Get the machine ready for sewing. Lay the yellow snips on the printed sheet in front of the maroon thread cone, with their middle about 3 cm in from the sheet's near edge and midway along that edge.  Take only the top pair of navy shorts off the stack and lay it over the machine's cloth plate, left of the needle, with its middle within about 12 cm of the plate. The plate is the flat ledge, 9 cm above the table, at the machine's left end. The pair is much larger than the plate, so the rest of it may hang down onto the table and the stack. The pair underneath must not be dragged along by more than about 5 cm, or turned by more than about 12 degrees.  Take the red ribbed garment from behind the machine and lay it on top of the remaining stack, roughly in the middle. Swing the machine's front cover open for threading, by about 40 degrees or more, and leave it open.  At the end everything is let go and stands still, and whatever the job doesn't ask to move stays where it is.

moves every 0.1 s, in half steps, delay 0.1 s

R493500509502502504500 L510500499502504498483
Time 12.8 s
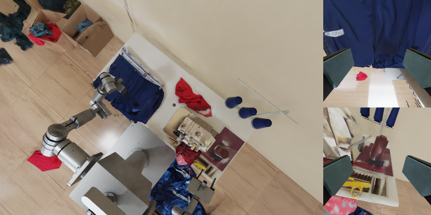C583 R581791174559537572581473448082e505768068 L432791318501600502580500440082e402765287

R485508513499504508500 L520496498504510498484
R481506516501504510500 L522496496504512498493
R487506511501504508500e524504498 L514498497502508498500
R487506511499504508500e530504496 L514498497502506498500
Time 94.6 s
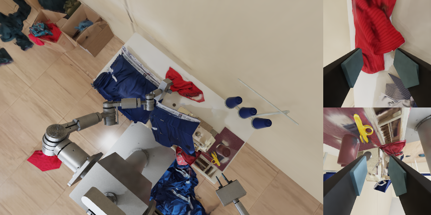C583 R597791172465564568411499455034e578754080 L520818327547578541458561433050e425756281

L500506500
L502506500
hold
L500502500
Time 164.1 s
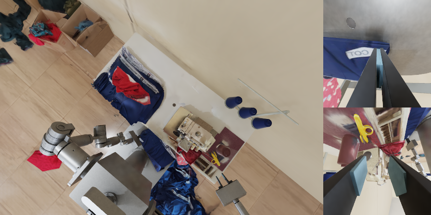C583 R597791172465564568411499455034e578754080 L452911226531594510444510582000e405783225

hold
hold
hold
hold
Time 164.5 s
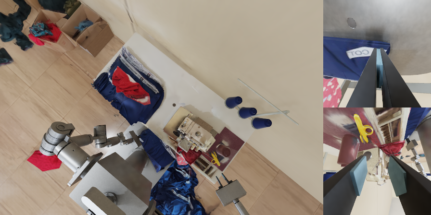C583 R597791172465564568411499455034e578754080 L452911226531594510444510582000e405783225

hold
hold
hold
hold
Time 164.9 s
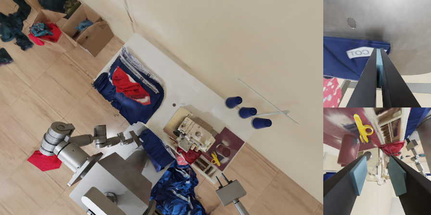C583 R597791172465564568411499455034e578754080 L452911226531594510444510582000e405783225

L498500500
L494502502
L490502503
L486504503
L484504505
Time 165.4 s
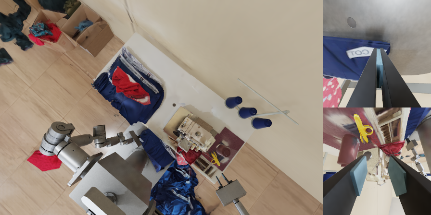C583 R597791172465564568411499455034e578754080 L451911226532594509444511582000e402784225

L484502505
L483502509
L481502509
L481502510
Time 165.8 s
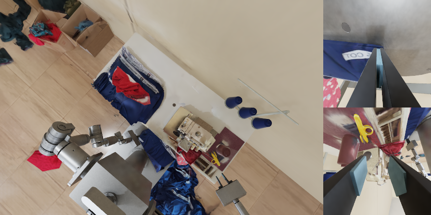C583 R597791172465564568411499455034e578754080 L449911228532594509444511582000e397786225

L483502511
L483502511
L483502511
L483502511500498502500
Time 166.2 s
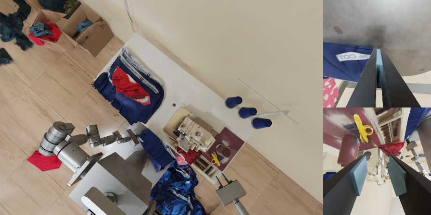C583 R597791172465564568411499455034e578754080 L446912230532594510444511582000e392787225

L483502511
L489500507500498502500
L490500505
L491500507498498502500
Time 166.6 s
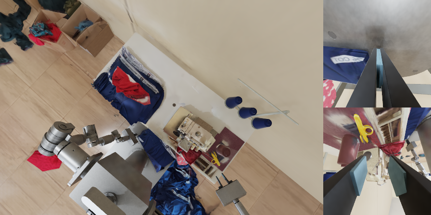C583 R597791172465564568411499455034e578754080 L443912232531595510443510581000e389787226

L489502507
L491500509500498502500
L489500509
L492500505
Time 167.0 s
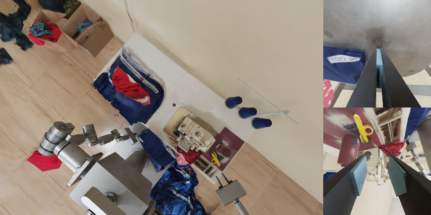C583 R597791172465564568411499455034e578754080 L441912233529595509442510581000e387787226

L492502505500498502500
L494502505
L494500503
L494500503
